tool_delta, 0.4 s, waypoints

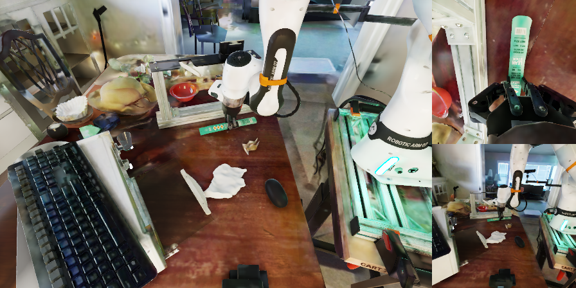R 55 581 706, -3 96 29, 26 28 -92, 30. Camera 610, 0 70 71, 100 0 0

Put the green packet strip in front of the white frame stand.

R488496510501494497470
